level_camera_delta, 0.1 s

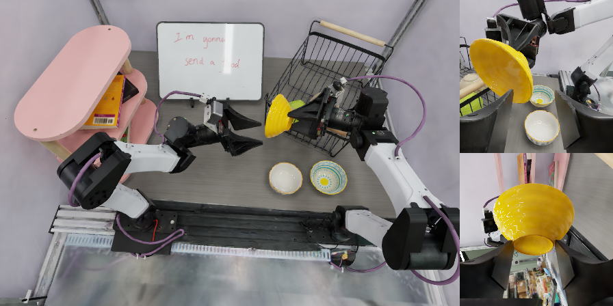R 178 610 424, -89 18 42, 20 98 2, 58. L 74 610 380, 95 -30 4, 1 -8 -100, 53. Camera 887, 0 89 46, 100 0 0

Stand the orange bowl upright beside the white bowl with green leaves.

R500500500500500500459 L514504506498497503501
